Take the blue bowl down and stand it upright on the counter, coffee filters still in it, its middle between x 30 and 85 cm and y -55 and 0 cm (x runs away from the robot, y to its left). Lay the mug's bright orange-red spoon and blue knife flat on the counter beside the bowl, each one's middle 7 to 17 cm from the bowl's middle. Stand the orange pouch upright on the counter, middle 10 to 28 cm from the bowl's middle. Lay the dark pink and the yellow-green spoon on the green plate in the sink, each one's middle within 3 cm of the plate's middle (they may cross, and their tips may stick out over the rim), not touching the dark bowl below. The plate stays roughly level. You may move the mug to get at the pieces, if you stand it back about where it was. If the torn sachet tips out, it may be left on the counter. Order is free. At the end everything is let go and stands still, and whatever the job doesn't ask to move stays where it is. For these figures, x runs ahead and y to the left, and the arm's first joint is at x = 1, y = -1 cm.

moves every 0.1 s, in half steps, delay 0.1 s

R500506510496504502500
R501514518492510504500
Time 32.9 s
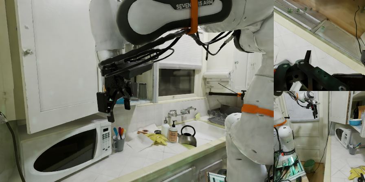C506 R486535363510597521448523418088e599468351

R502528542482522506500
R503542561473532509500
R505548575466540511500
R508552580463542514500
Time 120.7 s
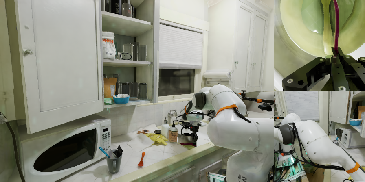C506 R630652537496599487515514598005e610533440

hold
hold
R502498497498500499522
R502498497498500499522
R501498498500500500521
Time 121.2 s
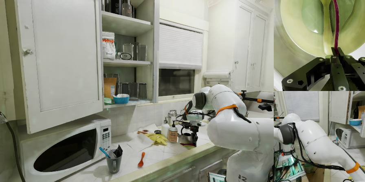C506 R630652537496599487515514598010e610533440

R500498497500500500512
hold
hold
hold
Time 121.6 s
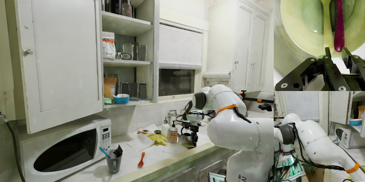C506 R630652537496599487515514598027e610533440

hold
hold
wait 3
R500478500
R500460500
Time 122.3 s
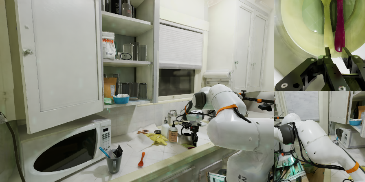C506 R630652537496599487515514598027e610532440

R493416492499494502500
R485378483498488503500
R466362458497472508500
R448358436495458509500
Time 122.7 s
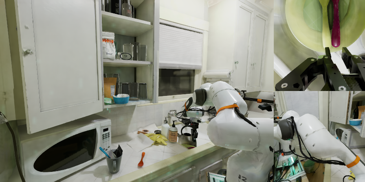C506 R630641538496599489512512599027e610525438

R437370418496448512500
R433382407495444513500
R435390401495442513500
R440394402495442513500
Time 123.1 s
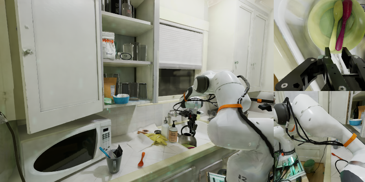C506 R620622532494599489488511599027e607507431

R441394403495442513500
R443394407495442513500
R444396410497442513500
R443400414500442513500
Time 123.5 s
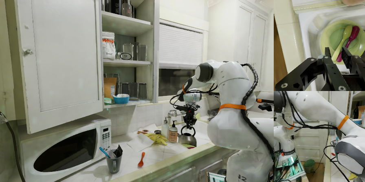C506 R610606521492599486460510591027e604493420

R441404416503442512500
R437410418503442512500
R433416420505444514500
R429422422508444516500
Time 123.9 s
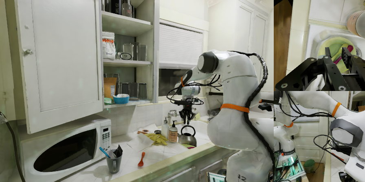C506 R600592511493599486435506576027e601482408

R427432428509448517500
R428440433514452518500
R445456450512464517500
R442468457518464516500
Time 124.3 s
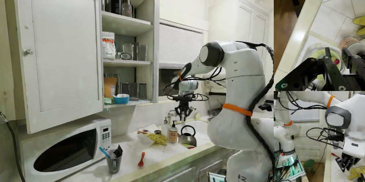C506 R589583501491599488417499556027e597475396

R436474462520462516500
R445482472518470516500
R438482469519468518500
R429482467522464517500
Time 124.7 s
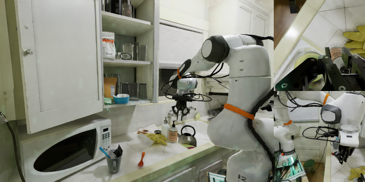C506 R580580495488599494409491541027e594471387

R440484476519470515500
R432486470520468516500
R425486469521466519500
R437488476518472516500
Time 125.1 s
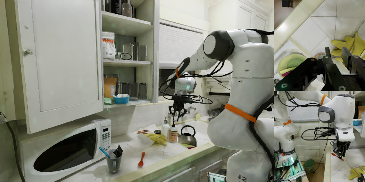C506 R571579489483598500404483524027e592469379

R433488473519468518500
R427490470521466519500
R434490477519470518500
R430490473519468518500
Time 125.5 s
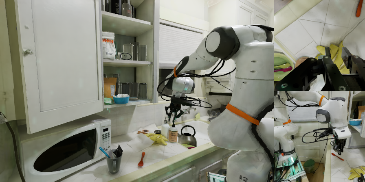C506 R562579485477597504403477509027e590468373

R423490472521464519500
R432490480518470516500
R427492476519468518505
R421494474520466520505
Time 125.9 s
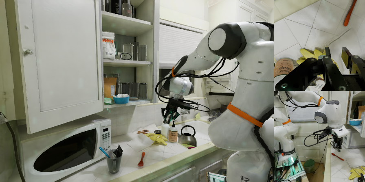C506 R552580479470595506405471490027e589468368

R430492479518470519500
R427494476518468519500
R423494475519466518500
R429492480518470516500
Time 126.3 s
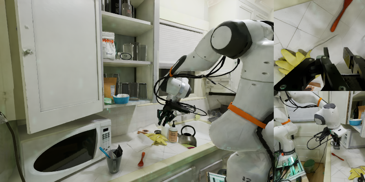C506 R541582472462592507411465470032e589468364

R423494478519468518500
R417494476520466520500
R428494482518470519500
R424494481518468519500
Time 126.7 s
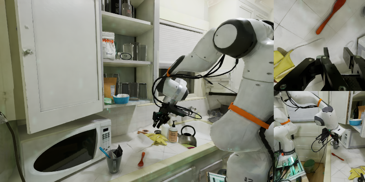C506 R530583466455589506420462453032e588467363

R419494480521466519500
R426494485518470516500
R420496483519470518505
R414498481521466519505
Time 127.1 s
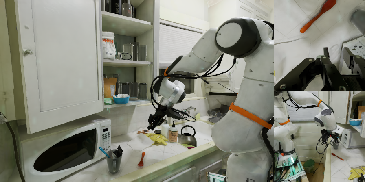C506 R521584460448585504432462438033e588467363

R420500485519470518500
R416502485519470515500
R416504487519470515500
R417502489518472516500
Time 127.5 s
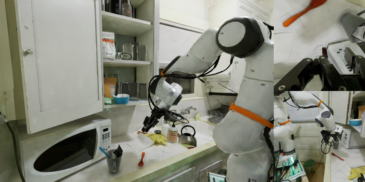C506 R511585454443582502446464424037e588468363

R435498502515482514500
R443496508513484513500
R445494512511486511500
R443492514511488511500
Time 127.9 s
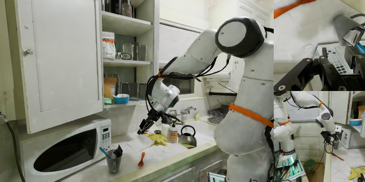C506 R505586449440580500455467417037e587468364

R445492515511490511500
R446492516509492512500
R451492517509492512500
R452492519507494511500
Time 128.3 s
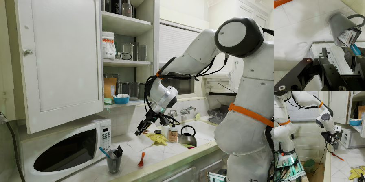C506 R500587447439579499462469413037e586468365

R453492521507494511500
R453492521507494511500
R457490522507496511500
R463490524505498509500
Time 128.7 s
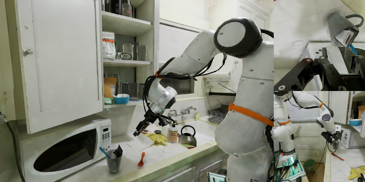C506 R498587445438578498466471410037e586468366

R466490527504500508500
R471490528504502508500
R471490528504502508500
R471490528504502508500
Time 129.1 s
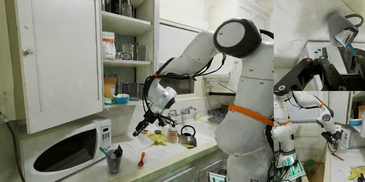C506 R497587445437578498467471410037e585468366

R474492523502502507500
R482496516
R491500511
R498500506
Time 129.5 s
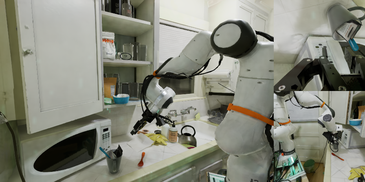C506 R493586448435576500468471410037e584468369

hold
R504496498
R504496498
R504496498
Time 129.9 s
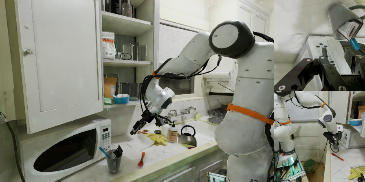C506 R493586449434576500468471410037e584468370

R502496497
R502496497
R504496495
R504496495
R504498495
R478500483506488502500
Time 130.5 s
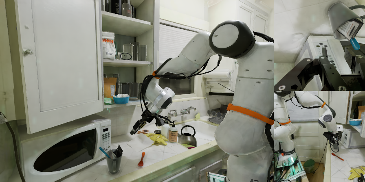C506 R493586449434575500468471410037e584468370

R452504467513478505500
R440506463515476507500
R427510460519472508500
R417514463522470507500
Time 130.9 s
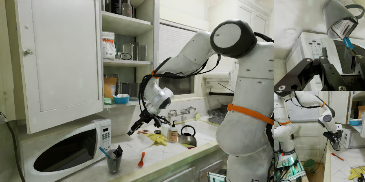C506 R488585444432574498477476406037e583469369

R421516471521472506500
R414520473522472507500
R414520476522472507500
R418520479521474506500
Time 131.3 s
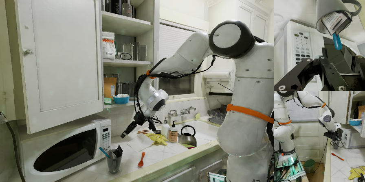C506 R477586438430571496492487401037e581469371

R439518487515482504500
R446516491513484503500
R451514495512486504500
R452512493510488503500
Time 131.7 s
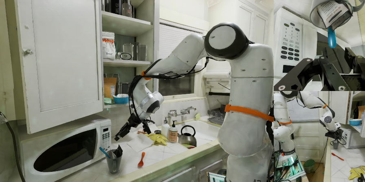C506 R469587434429570494503495400037e578470374

R455512493509490505500
R461512495508490503500
R464512497506492502500
R467512500506494502500
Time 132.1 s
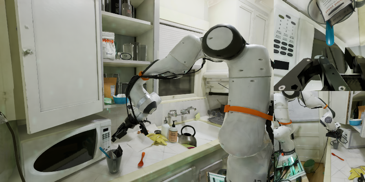C506 R465587432428569493509500400037e576471376

R467512500506494502500
R467512497506494502500
R471510498504496501500
R476510501
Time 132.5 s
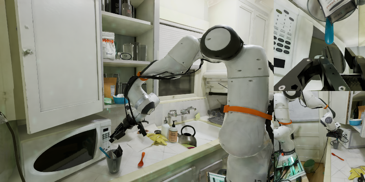C506 R462588431427568493513503401037e575471377

R482508504
R483508505
R485508506
R485508506
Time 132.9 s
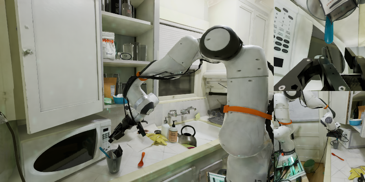C506 R461588431427568493513504401037e574472377

R486508505
R492508504
R496504505
R499500504
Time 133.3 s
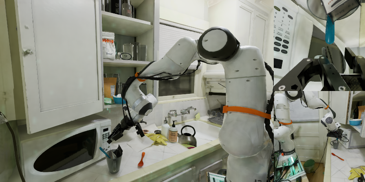C506 R460589431427568493513504401037e573472379

R502498504
R503496502
R503498500
R502498497
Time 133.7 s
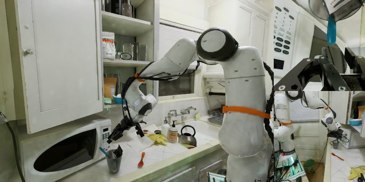C506 R459589432427568493513504401037e573473380

R502498497
R502498497
R504498498
R504498498
R504498498
R501514498
R501528498500500497500
R481550498
R460570496
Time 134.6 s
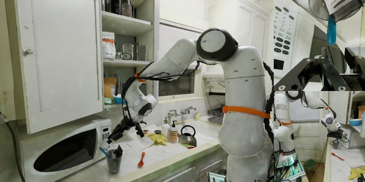C506 R460590431427568493513504401037e572473381

R452566496
R448560498
R452550503
R453542504
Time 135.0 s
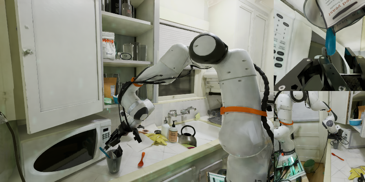C506 R456598430428569493513503401037e568476386

R453538504
R465530503
R475522503
R482516504501500498462
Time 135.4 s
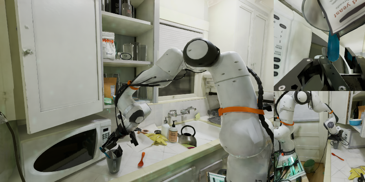C506 R451601430428569492513503401037e564479390

R488512503501500498462
R490510503501500498466
R490510503502500497475
R492510501501500498482
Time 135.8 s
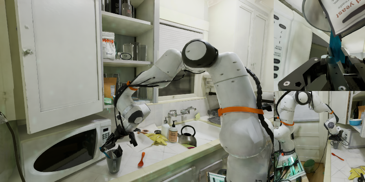C506 R450602430428569492513503401018e563480391

R494510501501500498482
R496508502500500497482
R500508503
R503508502
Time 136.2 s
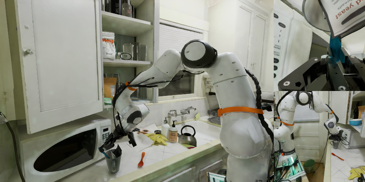C506 R449602430428569493513504401018e562481391

R504506501
R504506501
R506490499498500503490
R506476499498500506490
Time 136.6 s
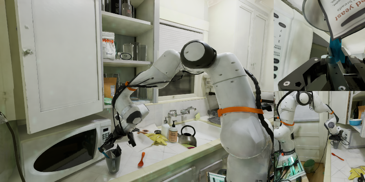C506 R448603430428569493513504401018e562481392

R501440498496500518490
R497402498493500528490
R495368496493500538490
R499344494495498542490
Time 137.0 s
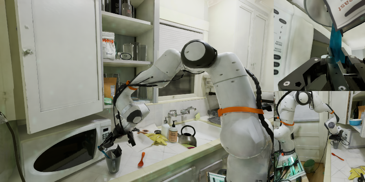C506 R447599431424565492512502401018e563480391

R510338490496498540490
R521338486498498539490
R528338484499498530490
R531336483498498522490
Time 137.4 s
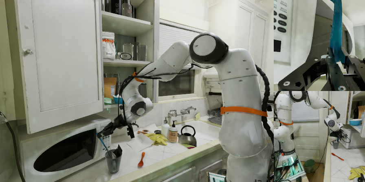C506 R445580433415551491512501401018e570475384

R528374481499498514490
R526414477498498509490
R525454474499496504490
R523478474498496503490
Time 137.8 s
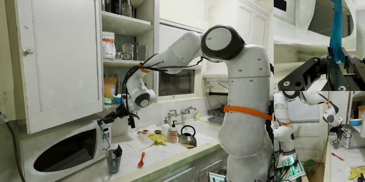C506 R446564433411545492510503401018e576471376

R517486478498494503490
R516484480498494503490
R514480485
R512482491
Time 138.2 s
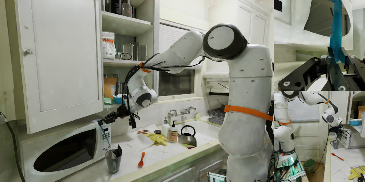C506 R448564431411545490512502401018e577470374

R508486493
R502494494
R498500496
R496504499
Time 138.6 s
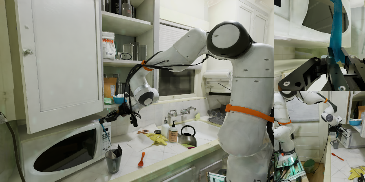C506 R449561430411544490513502401018e579470372

R496506502
R496504505
R496504505
R496504505
R495504503
R495504503
R495502503
